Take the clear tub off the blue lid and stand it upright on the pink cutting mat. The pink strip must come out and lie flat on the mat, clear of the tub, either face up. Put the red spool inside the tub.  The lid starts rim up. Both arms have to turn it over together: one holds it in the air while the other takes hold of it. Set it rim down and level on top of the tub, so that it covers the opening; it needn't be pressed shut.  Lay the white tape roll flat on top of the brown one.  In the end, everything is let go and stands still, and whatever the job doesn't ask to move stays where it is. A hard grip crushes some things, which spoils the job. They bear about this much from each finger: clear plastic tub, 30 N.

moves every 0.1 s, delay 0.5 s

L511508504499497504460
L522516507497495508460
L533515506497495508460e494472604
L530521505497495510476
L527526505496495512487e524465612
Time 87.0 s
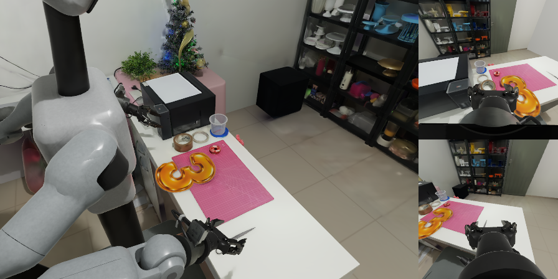C540 R519689362558558557571499429090e396622278 L447687504580558515519498402090e316647445

L518517503498498508495e524477572
L518515506499497507500
L524520507497494509500
L531519511498495509500e555500560
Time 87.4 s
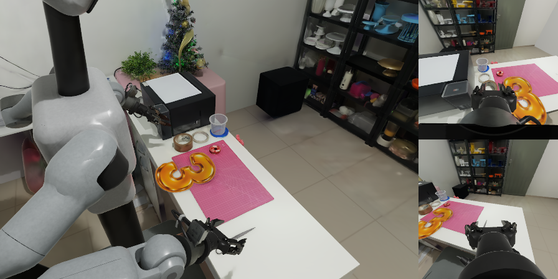C540 R519689362558558557571499429090e396622278 L457693508572567520530497405041e319643469

L520512508499497506500e538492542
L518514509499497506500
L523520508498496508500
L529522512497495508500e551508528
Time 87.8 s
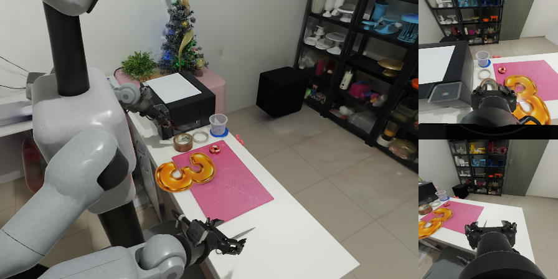C540 R519689362558558557571499429090e396622278 L466701510561576521537497407036e331637497

L519514510499497505500e534498521
L516515512500498504500
L516520509498499505500
L517521509498499505500e530501512
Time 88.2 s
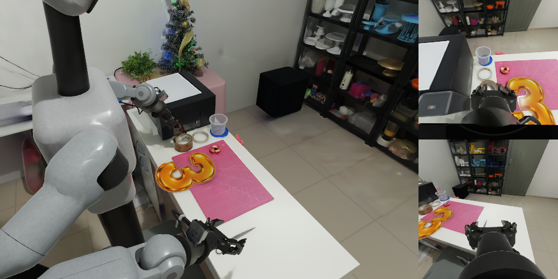C540 R519689362558558557571499429090e396622278 L475708512551583522542498409036e348638512

L513516511499499504500
L511513507499499503500
L508510506
L506508505499499502500
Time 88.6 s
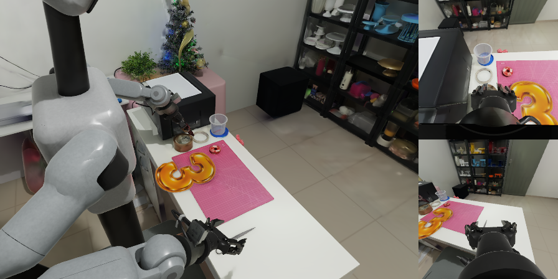C540 R519689362558558557571499429090e396622278 L483716515544587521545499411036e362641518

L504508504e512492508
L505506504e511490508
L503505504500500501500
L503505503
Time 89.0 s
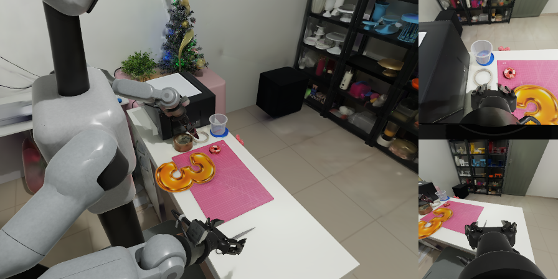C540 R519689362558558557571499429090e396622278 L487721517540589520546499411036e370641520

L504505502500500501500
L503505502e510489507
L502502503e508487508
L500499504
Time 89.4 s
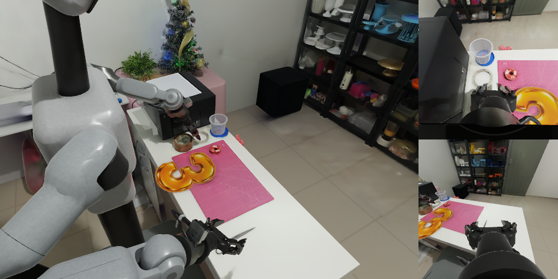C540 R519689362558558557571499429090e396622278 L489724519539590520546499411036e374640522

hold
hold
hold
L502501502
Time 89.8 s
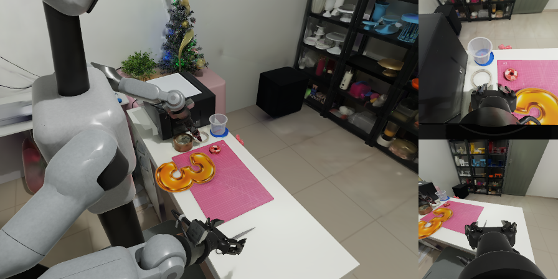C540 R519689362558558557571499429090e396622278 L490726519538591519546500411036e376639523

L503503503
L504504503
L503503502e509489506
L503503502e510487508
L503502504
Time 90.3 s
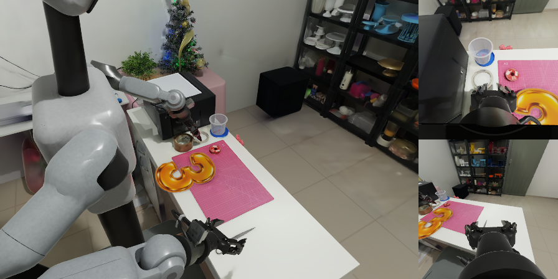C540 R519689362558558557571499429090e396622278 L490726519538591519546500411036e377637524

L504504503
L504503501
L503503502e508492505
L504503503e510489506
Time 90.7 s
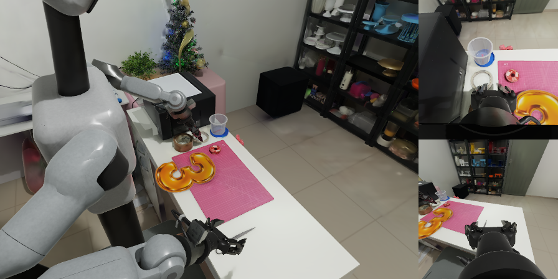C540 R519689362558558557571499429090e396622278 L492727520538590519546500411036e379636525

L504503505
L502503503
L502504500
L503505501
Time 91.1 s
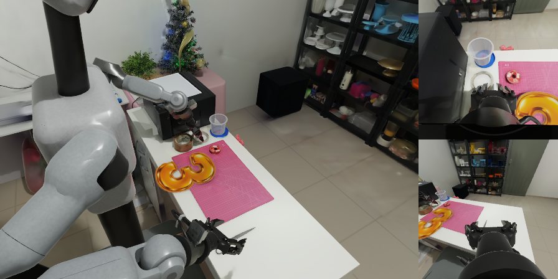C540 R519689362558558557571499429090e396622278 L493728520538591519546499411036e381634526

L504506501e509493503
L502504501e509490504
L501503502
L500504501
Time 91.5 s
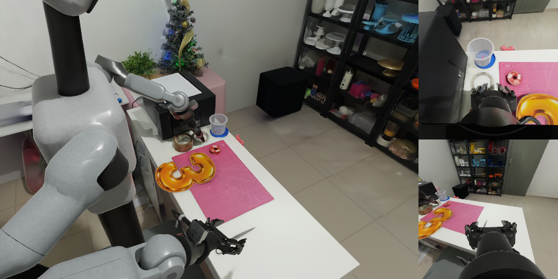C540 R519689362558558557571499429090e396622278 L494729522538591520546500411036e384632527

L500506500
L500506499
L499508499e506495502
L499508499e507494503
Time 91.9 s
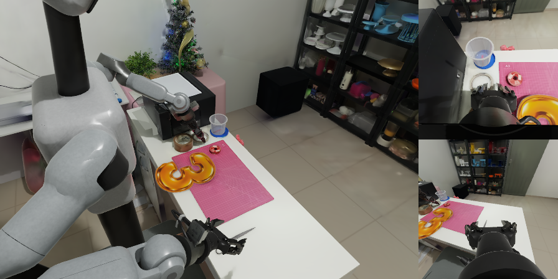C540 R519689362558558557571499429090e396622278 L495731522538590519546500411036e386631528

L500506500
L499507499
L500500500
L500500500500500500500
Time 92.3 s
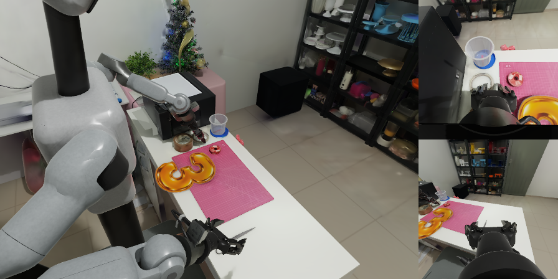C540 R519689362558558557571499429090e396622278 L495733522538590519546500411036e387631528

hold
hold
L499500499
L499499499
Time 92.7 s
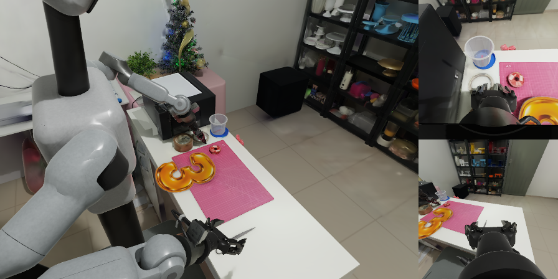C540 R519689362558558557571499429090e396622278 L496733522539590520546500411036e388629528

hold
hold
hold
hold
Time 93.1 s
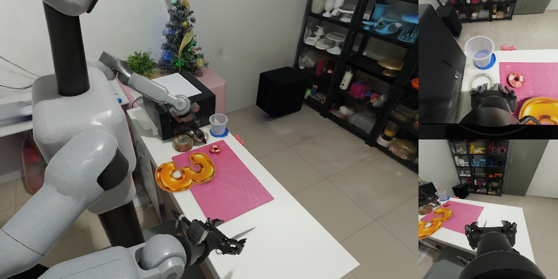C540 R519689362558558557571499429090e396622278 L496733523539590520546500411036e388629528

L500500500500500500464
L500500500500500500464
L500500500500500500476
L500500500500500500493
L500500500500500500493
L500500500500500500493
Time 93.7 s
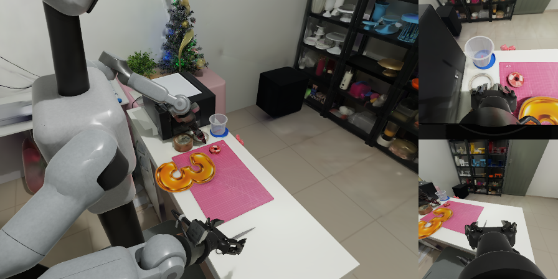C540 R519689362558558557571499429090e396622278 L496733522539590520546500411025e388629528

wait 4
L500489500
L501478501
L503463500
L502455498
L490467489
L480482481
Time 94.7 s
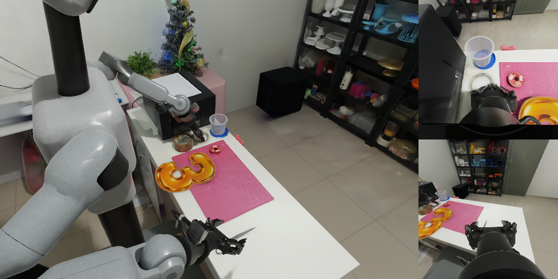C540 R519689362558558557571499429090e396622278 L495733522538590520546500411008e387628529

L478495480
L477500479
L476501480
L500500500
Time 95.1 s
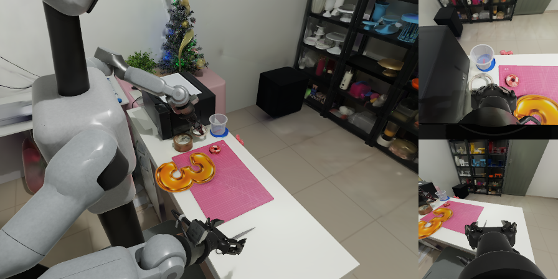C540 R519689362558558557571499429090e396622278 L494718522539590521547500412000e383624530

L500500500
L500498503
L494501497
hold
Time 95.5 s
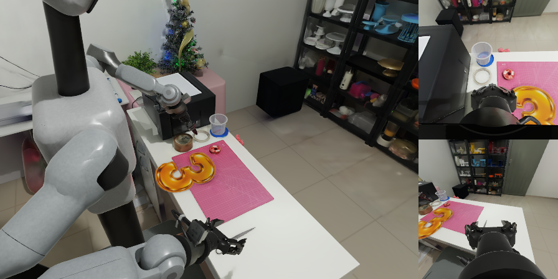C540 R519689362558558557571499429090e396622278 L484717515539590520547500412000e377621530

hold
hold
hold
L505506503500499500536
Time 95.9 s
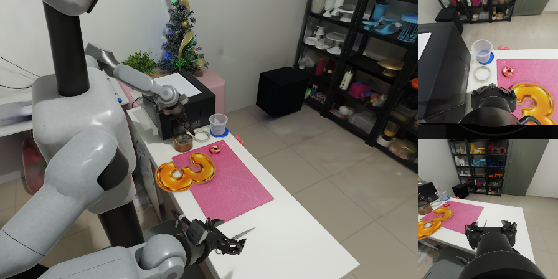C540 R519689362558558557571499429090e396622278 L484717515539590520546500411000e376621529

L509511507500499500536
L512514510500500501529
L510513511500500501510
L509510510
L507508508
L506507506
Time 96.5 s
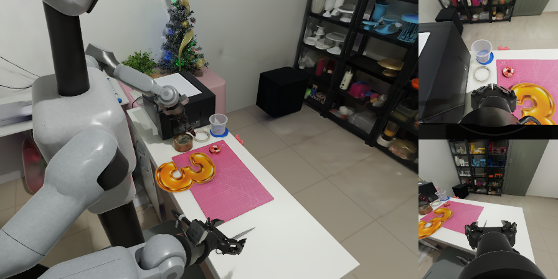C540 R519689362558558557571499429090e396622278 L486719515539590520547499412026e377622529

L504506504e509496502
L503506504e509494503
L505503505
L506503505499500500500
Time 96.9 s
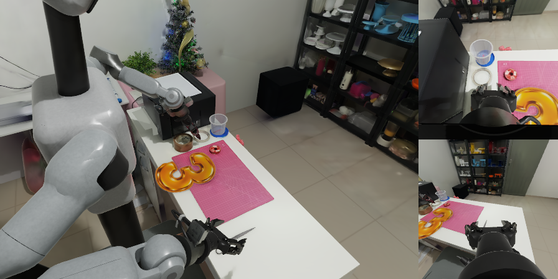C540 R519689362558558557571499429090e396622278 L490723519538590520547500412035e381623530

L505503505
L504502504
L503500502
L502499501
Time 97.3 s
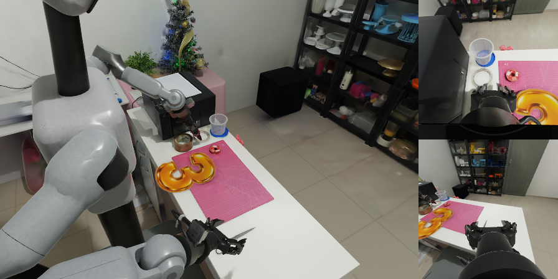C540 R519689362558558557571499429090e396622278 L491725520538590520546500411035e384623530

hold
hold
hold
hold
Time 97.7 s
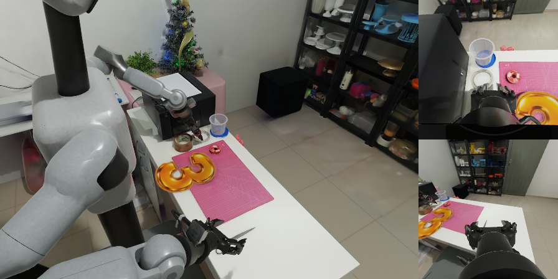C540 R519689362558558557571499429090e396622278 L492726521538591519547499412035e385623530

hold
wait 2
L502502501
L503504502
L504504502
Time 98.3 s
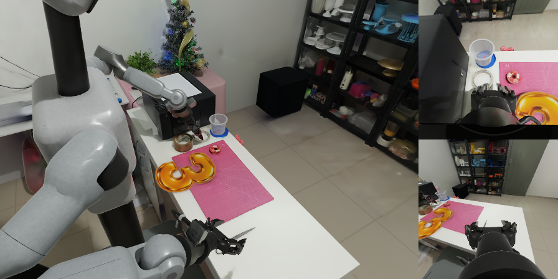C540 R519689362558558557571499429090e396622278 L492726521538591519547499411035e385623530

L502503502
L502503502
L502504503e508495502
L503505502e510495502
L504504503
L504504503
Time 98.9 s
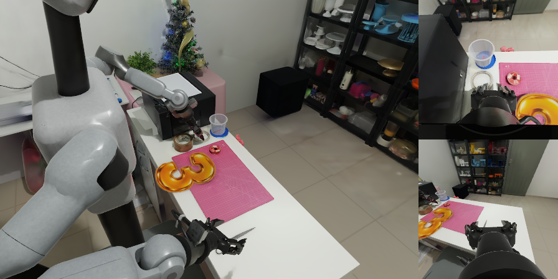C540 R519689362558558557571499429090e396622278 L494727522538591519547499411035e387623530

L504504503
L503505503
L503506503
L502506502e508497501
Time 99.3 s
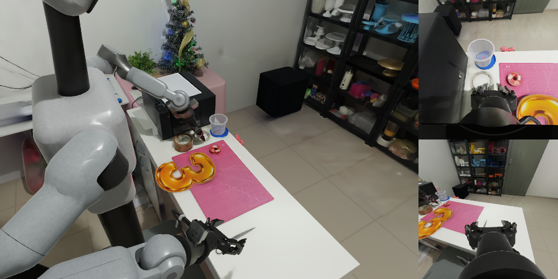C540 R519689362558558557571499429090e396622278 L495729522538591519546499411035e389623530

L500507501e508497501
L500506501
L500506501
L500506501
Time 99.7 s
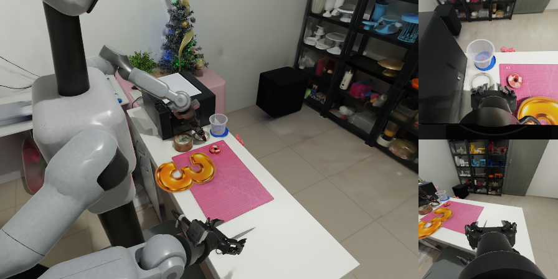C540 R519689362558558557571499429090e396622278 L497730523538591519546499411035e391623530

L499507500
L499507500
L498508499
L500500500
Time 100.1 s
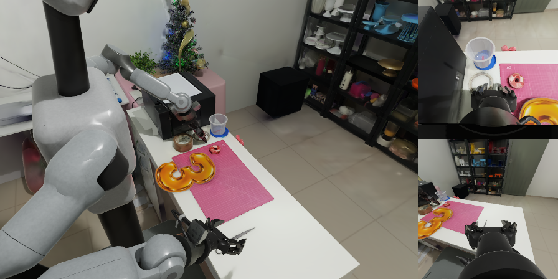C540 R519689362558558557571499429090e396622278 L497732524538590519546499411035e393623530

L500500500500500500500
hold
hold
L499501500
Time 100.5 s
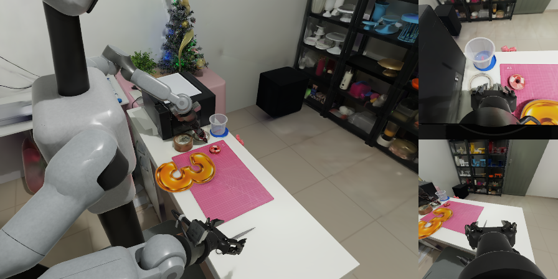C540 R519689362558558557571499429090e396622278 L498733524539590519546499411035e393623530

L499500500
hold
hold
hold
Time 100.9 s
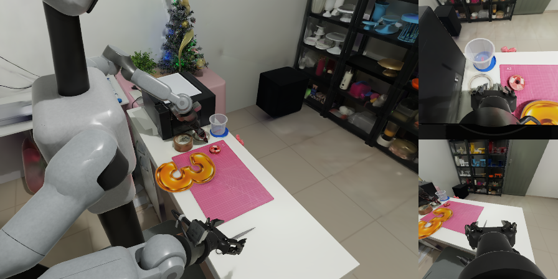C540 R519689362558558557571499429090e396622278 L498733524539590519546499411035e393623530

hold
L499499499500500500464
L499499499500500500465
L500500500500500500476
L500500500500500500493
L500500500500500500493
L500500500500500500493
hold
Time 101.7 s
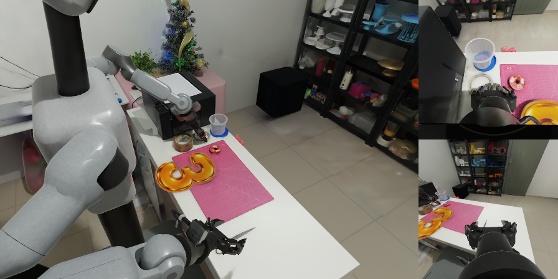C540 R519689362558558557571499429090e396622278 L498733524539590519546499411008e393623530

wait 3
L500489500
L500477500
L500462498
L497454495
L487468486
L478484479
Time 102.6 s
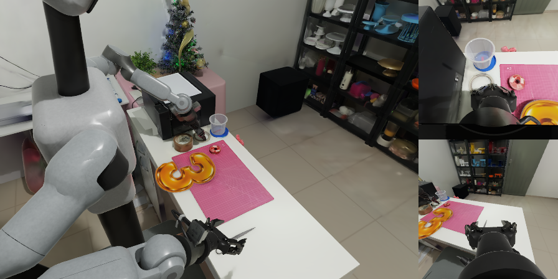C540 R519689362558558557571499429090e396622278 L497733524538590519546499411007e392622530

L477496477
L475499477
L475499478
L475501479
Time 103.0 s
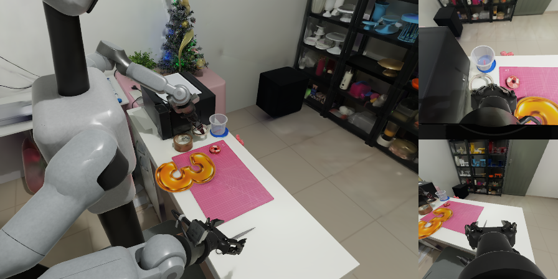C540 R519689362558558557571499429090e396622278 L495718523539590520547500412007e386618531

L486500487
L489502490
L489503492
L487505490
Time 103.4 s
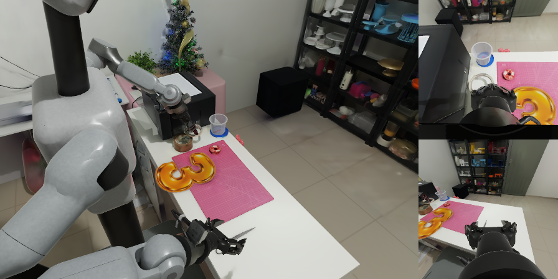C540 R519689362558558557571499429090e396622278 L484717515539590520547499412007e379616531

L489504491
L491503493
L493502494
L494501496
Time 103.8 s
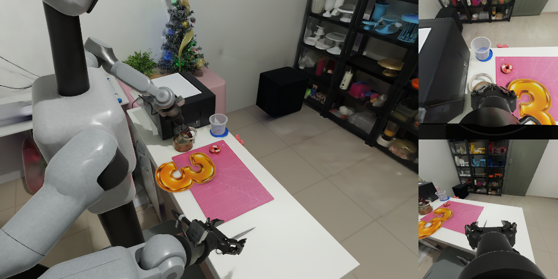C540 R519689362558558557571499429090e396622278 L479718511539590519547499411007e375615530

L495501496
L496504498
L498506498
L499505499
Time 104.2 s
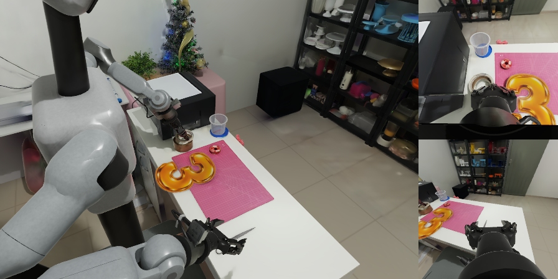C540 R519689362558558557571499429090e396622278 L475719508539590519546499411007e373615530

L500502500
hold
hold
hold
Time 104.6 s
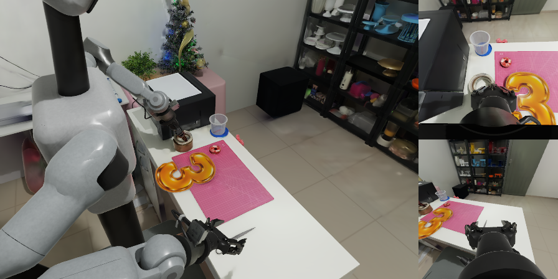C540 R519689362558558557571499429090e396622278 L474720507539590519546499411007e373615530

L501500500500500500540
L501500500500500500540
L500500500500500500540
L500500500500500500540
L500500500500500500540
L500500500500500500531
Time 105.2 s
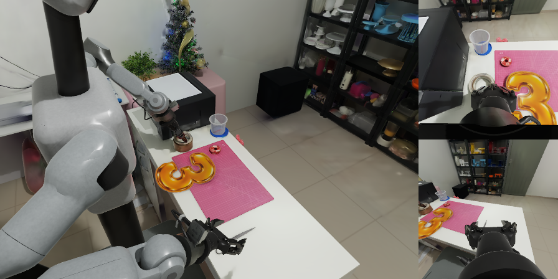C540 R519689362558558557571499429090e396622278 L474721507539590519546499411013e373615530

L500500500500500500516
L500500500500500500505
hold
hold
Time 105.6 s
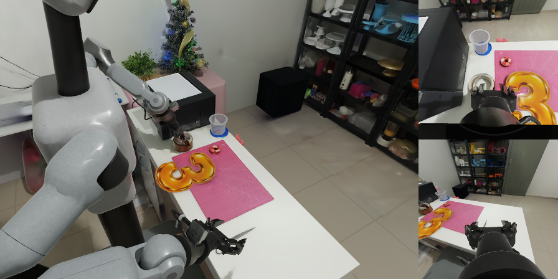C540 R519689362558558557571499429090e396622278 L474721507539590519546499411073e373615530

hold
L500492500
L500483500
L512480510504497495500
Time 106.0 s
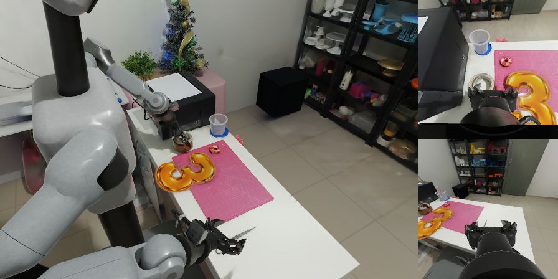C540 R519689362558558557571499429090e396622278 L474721507539590519546499411088e373615530

L524481519507494490500
L518489514505496493500
L517498515506496493500
L523502522508494490500
L518505517506495492500
L518506519506494492500
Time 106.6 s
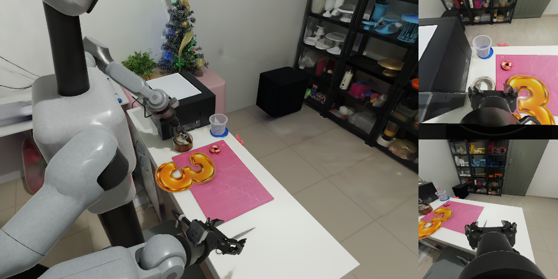C540 R519689362558558557571499429090e396622278 L478714511544586526550500414088e373615530

L523505523508493490500e514521498
L518505518507494492500e511520497
L514505516505494494500
L515503515505495494500
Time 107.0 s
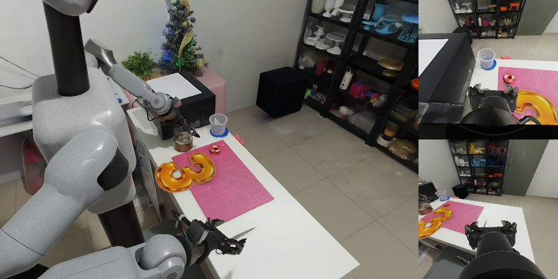C540 R519689362558558557571499429090e396622278 L486713518552578536556501417088e377618530

L515503514505496494500
L511503512504497495500
L508503510503497496500
L506503508503498497500
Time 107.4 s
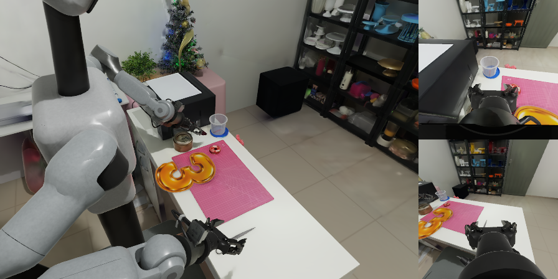C540 R519689362558558557571499429090e396622278 L494714525557567547563501423088e381624529

L505502505502498498500
L504502505502498499500
L504501504502499498500
L504501504501499498500
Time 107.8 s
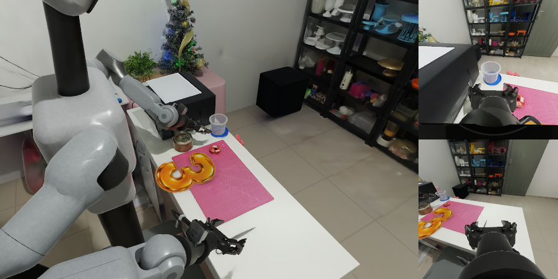C540 R519689362558558557571499429090e396622278 L500715530560559554567500426088e386628529

L503503504501499498500
L504502503
L502502502
hold
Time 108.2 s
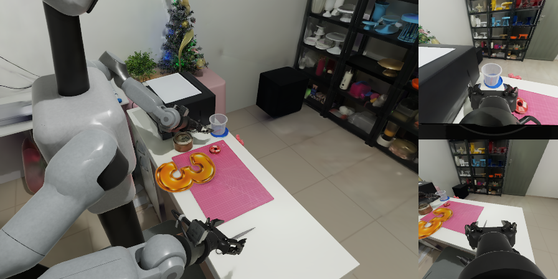C540 R519689362558558557571499429090e396622278 L502715532561555557569500427088e388630528

hold
hold
L505503503
L509507508
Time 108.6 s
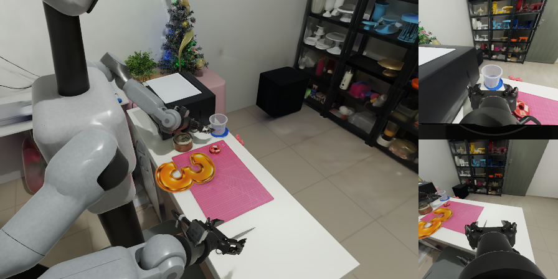C540 R519689362558558557571499429090e396622278 L503715533561553558569499428088e389631528

L513510515
L515512520
L516513521
L515511519
L511507514
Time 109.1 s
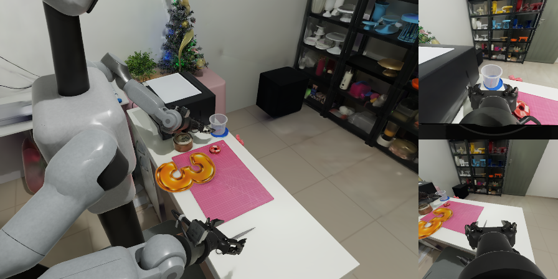C540 R519689362558558557571499429090e396622278 L505717534562554558569499428088e390631528

L509506512e505509496
L508506510e505509496
L506507508
L505506507
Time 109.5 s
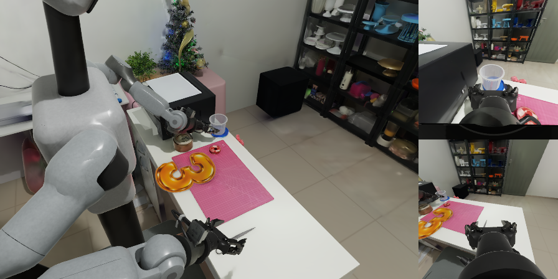C540 R519689362558558557571499429090e396622278 L511722540562554558569499428088e394634527

L504504506
L503503505
L503503504
L504503504
